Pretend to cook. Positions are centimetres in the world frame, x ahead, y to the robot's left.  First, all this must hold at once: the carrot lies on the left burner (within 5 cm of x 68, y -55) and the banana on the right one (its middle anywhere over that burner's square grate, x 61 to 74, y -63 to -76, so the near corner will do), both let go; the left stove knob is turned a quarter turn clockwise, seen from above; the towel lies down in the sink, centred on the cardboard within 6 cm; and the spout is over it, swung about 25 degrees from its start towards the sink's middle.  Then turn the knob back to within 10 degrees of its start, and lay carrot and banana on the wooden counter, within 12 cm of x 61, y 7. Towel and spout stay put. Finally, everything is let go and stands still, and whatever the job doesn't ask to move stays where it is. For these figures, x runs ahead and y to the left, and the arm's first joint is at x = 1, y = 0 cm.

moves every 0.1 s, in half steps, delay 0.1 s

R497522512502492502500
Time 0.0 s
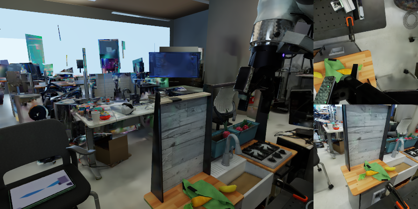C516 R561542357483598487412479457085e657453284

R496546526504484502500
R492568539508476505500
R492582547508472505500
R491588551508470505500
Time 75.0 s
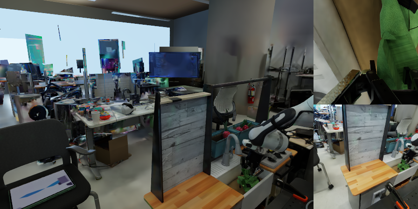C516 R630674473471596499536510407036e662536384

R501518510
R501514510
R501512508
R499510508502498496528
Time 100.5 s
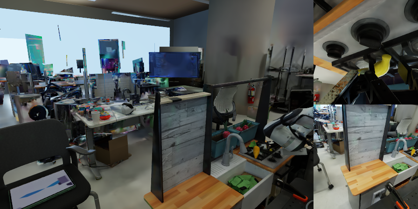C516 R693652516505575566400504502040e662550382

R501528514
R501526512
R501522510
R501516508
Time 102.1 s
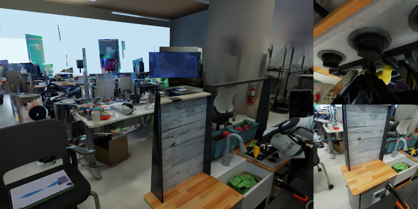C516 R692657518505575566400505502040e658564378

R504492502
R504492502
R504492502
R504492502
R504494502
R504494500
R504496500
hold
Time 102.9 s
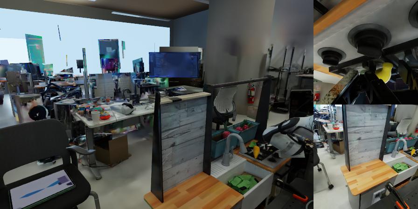C516 R693656518505574567400505502040e658563378

hold
R502502496
R500504496
R498504498
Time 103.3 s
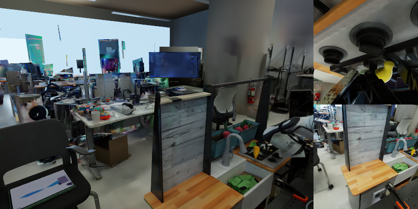C516 R693656518505574567400505502040e659563378

R498502498
hold
hold
hold
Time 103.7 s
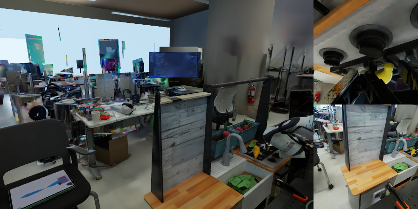C516 R693656518505575566400505502040e659563378

R500498500500500500460
R500498500500500500460
R500500500500500500463
R500500500500500500473
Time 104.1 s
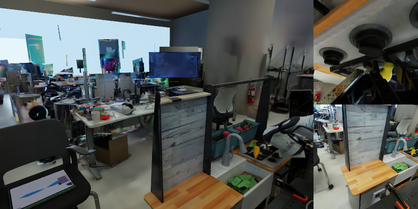C516 R693656518505575566400505502028e659562379

R500500500500500500482
R500500500500500500485
R500500500500500500485
R500500502500500500485
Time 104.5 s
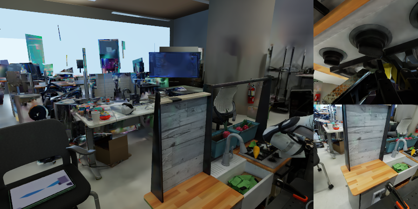C516 R693656518505575566400505502015e659562379

hold
hold
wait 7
R498502500
R498504500
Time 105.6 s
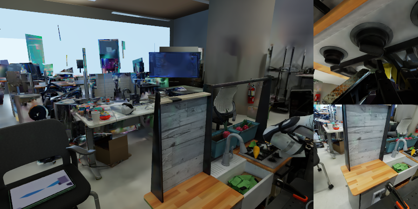C516 R693656518505575566400505502015e659562379

R498504498
hold
hold
hold
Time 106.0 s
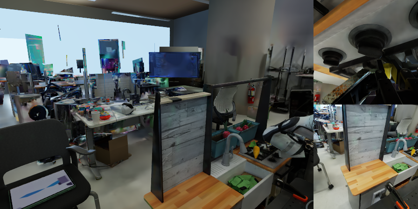C516 R693656518505575566400505502015e659562379

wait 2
R502476496
R503454492
R499440484
R494430475
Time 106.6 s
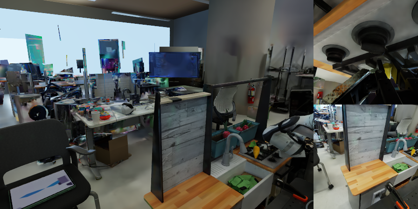C516 R694654518507573568400505504015e659560380

R490444475494496501490
R486464475494494501490
R482482476494494501490
R482492478494494501490
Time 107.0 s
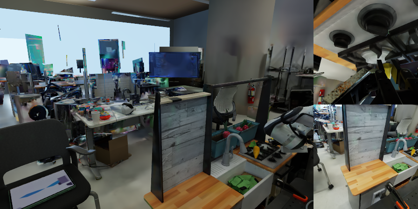C516 R695647518507573568400505505015e663548382

R484496480496496502490
R485492485
R485496485
R483508482494496501490
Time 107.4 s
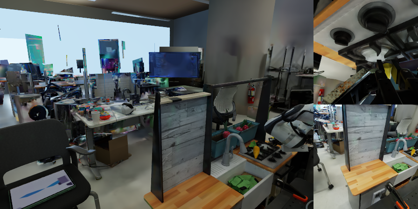C516 R695645518507573568400505504015e664545383

R484520480494496501490
R483526482494498501490
R489524487
R497514494
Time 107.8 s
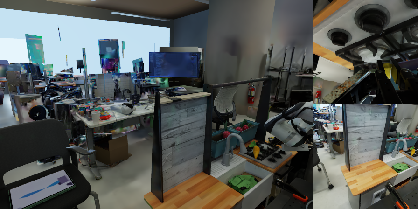C516 R693645515505574567400505502015e665541383

hold
R506498505
R505496507
R503498506
R503498506
R503498506
R504500504
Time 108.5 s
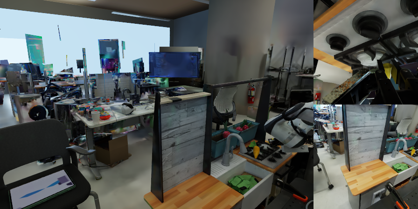C516 R693646515505575566400504502014e665541383

R502502504
hold
R498504502
R498504502
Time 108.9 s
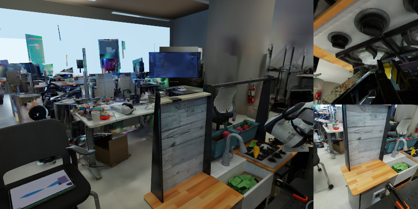C516 R694646515505575566400505503014e665541383

R496504502
R498504502
R498504500
hold
hold
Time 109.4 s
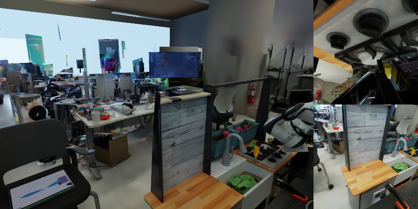C516 R693646515505575566400505503014e665542383

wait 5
R504484478
R506468458
R500454436
R487440417
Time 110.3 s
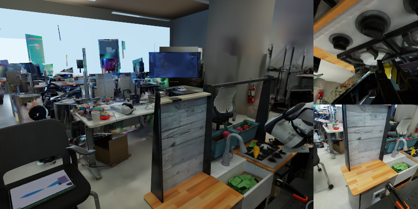C516 R694646515506574567400504504014e666541383

R464432408496490500490
R444430403494484497490
R424434401492480495490
R414438402492478495490
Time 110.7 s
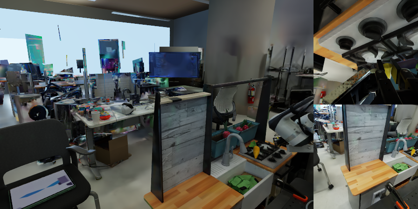C516 R694641506506574567400503506014e674530381

R406444403492478495490
R404446407492478495490
R406446409495478493490
R407446412495478493490
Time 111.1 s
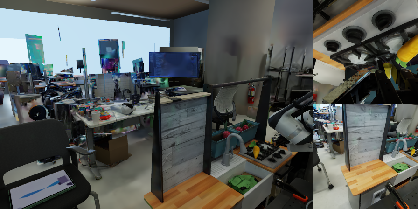C516 R683635495501576565400503499014e677516378

R409446412495478493490
R411446412495480493490
R413444412497480494490
R413444412497480494490
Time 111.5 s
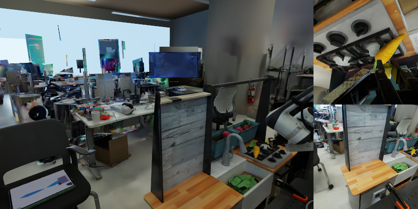C516 R671632487498578562400503492014e676508376

R413444412497480494490
R413446414497480494490
R413446414496480496490
R413448416496482496490
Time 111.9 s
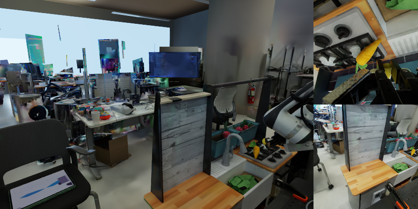C516 R659628478494580560401504485014e674500374

R413448416496482496490e466422473
R413450418497482494490
R411450420499482494490
R411452420499480492490
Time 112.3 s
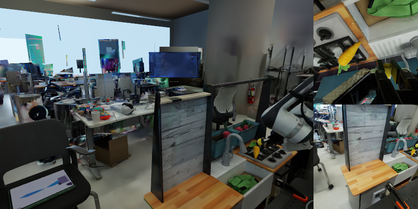C516 R648625470490581557402503479014e671493372

R411454422499482494490
R410456424499484494490
R410458426499484494490
R410460426499486494490
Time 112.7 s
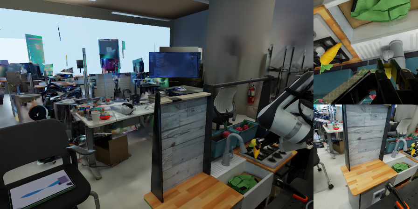C516 R635622462487583555404503472014e665488371

R410462428499488494490
R410464430499488494490e430446478
R409468434499486494490e426450479
R413470438499486494490
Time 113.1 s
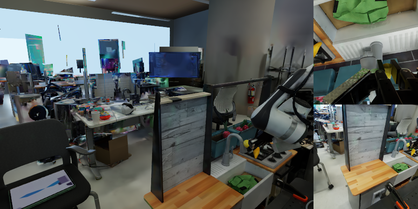C516 R621620455484584552406503467014e657484371

R415476440499486492490
R419480443499486492490
R421486443499488494490
R421490443499488494490
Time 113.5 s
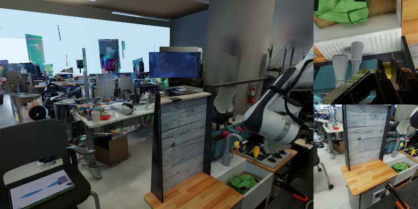C516 R606619450481585550408502461014e648481370

R423496443499488494490
R425500443499488492490
R425504445499486492490e425486485
R424506449501486494490
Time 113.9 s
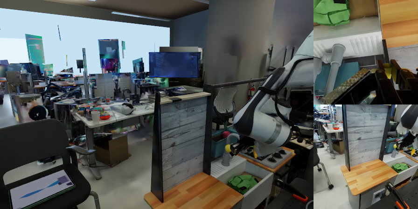C516 R593621444479586546410502456014e639481371

R424508453501486494490
R424510455500486496490
R425518457498486496490
R425526457498486496490e432512494
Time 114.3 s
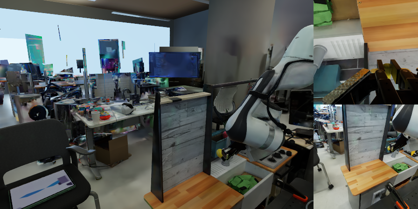C516 R582623438478587544413502451014e630481370

R425532457498486496490e430518494
R424536455498486496490
R420536455498484496490
R419538457498484498490
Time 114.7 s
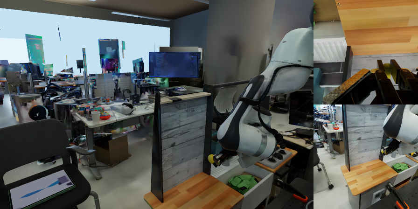C516 R570627432477588541415502447014e620484370

R423540459496486498490
R425542459496486498490
R425542459496486496490
R423540459498486496490e433530484
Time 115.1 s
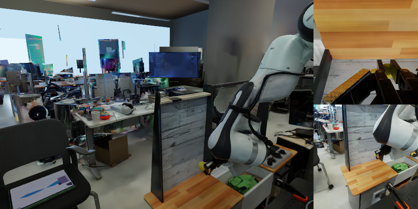C516 R556634426474589537419501441014e611489369

R425544461498486496490
R427548461498486498490
R437556468496488498490
R444562475496488498490e450552494
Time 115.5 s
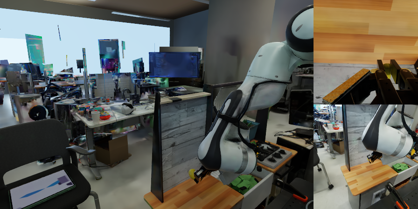C516 R545640420473590534423501436014e602495368

R457566486498492498490
R464562493500494498490
R474548494
R480542496
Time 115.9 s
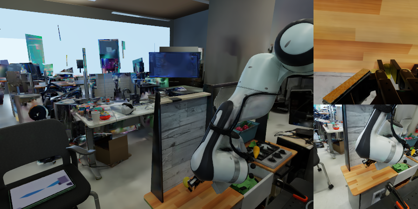C516 R539650418473591531424500434014e595502367

R484536499
R486530499
R488528499502494500490
R488522497502494500490
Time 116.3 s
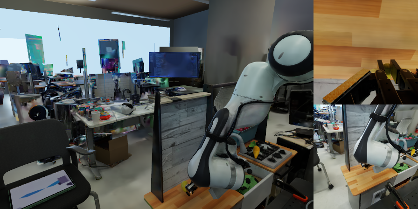C516 R537655419473591531424500435014e593508368

R488520495502494500490
R489518493502494500490
R491518493502494500490
R491516493502494500490
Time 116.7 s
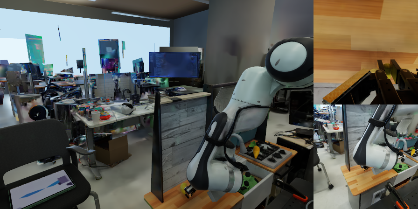C516 R536659420473591531424500435014e592511368

R493510493502494500490
R493504493502494500490
R493500491502494500490
R495498492502494500490
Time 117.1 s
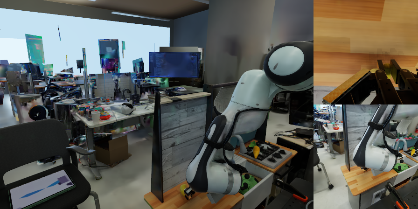C516 R536660420473591531424500435014e592513369

R495496490502494500490
R495496490502494500490
R497498490502496500525
R501498492502498500525
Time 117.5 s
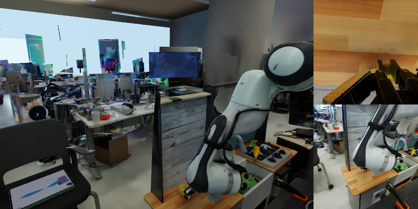C516 R535660420472591531425500434014e592513369

R505498492502500498524
R507496495502500498515
R504496496502500500506
R504496498
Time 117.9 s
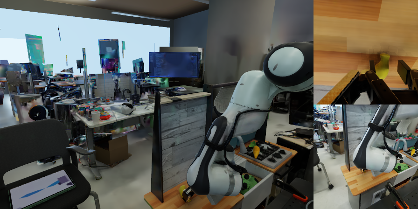C516 R535661419472591532426501433038e592513368

R502496500e498492496
R502496500e498492496
R502496500
R502496500
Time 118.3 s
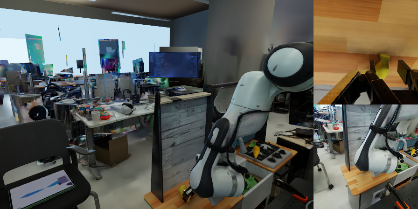C516 R535661419472590532426501433038e591514368

R498494500
R498494500
R498496498
hold
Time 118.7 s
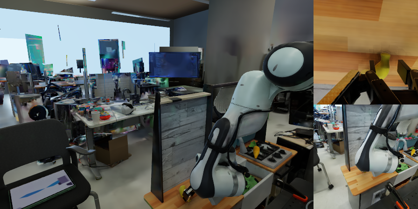C516 R535660419472590532426501433038e591513368

hold
hold
hold
hold
hold
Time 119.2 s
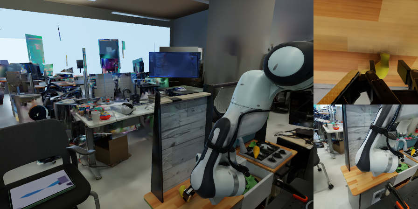C516 R535660419472590532426501433038e591513368

hold
hold
hold
R502474498
R507450495
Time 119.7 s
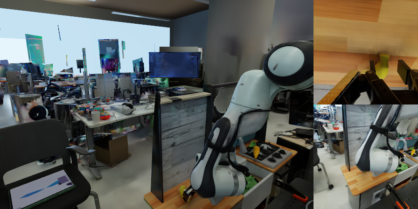C516 R535660419472591532426501433038e591512368

R517426489
R529412487
R551414490498506498500
R569422494496512500500
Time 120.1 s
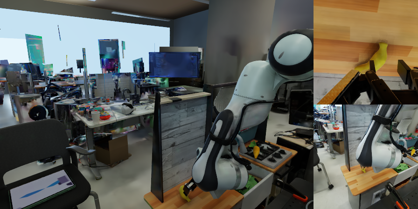C516 R536651419472590533426501433038e593505366

R586444500496516500500
R596462504496518500500
R598474509496520500500
R595480512498520502500
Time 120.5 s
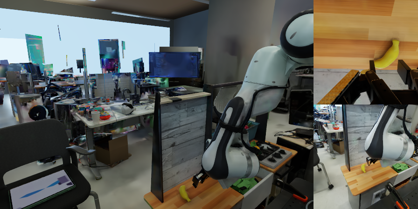C516 R548643421475591534422501438038e599495366

R589482514500520504500
R587482516502520504500e551480517
R585482518504518504500e549482514
R585480518504518502500
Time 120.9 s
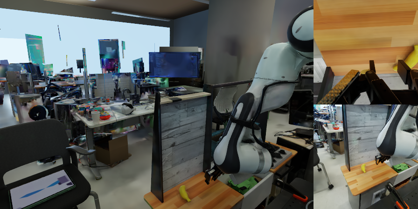C516 R563642423479591534415500447038e607492369

R585480520504518502500
R584480522504518502500
R586480524504518502500
R588480526504518502500
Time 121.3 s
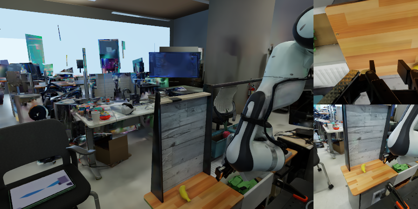C516 R576640426482591536411500455038e613490371

R588480526504518502500
R586480526504518502500
R584480527506518503500
R584480529506518503500
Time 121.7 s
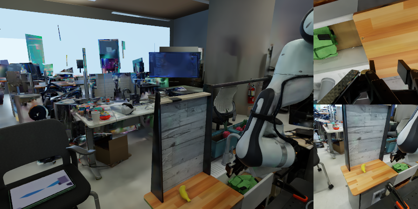C516 R590639430485592537407500464038e621488372

R581482533506518503500
R583484535504518502500
R581484541504518502500
R581486543504518502500
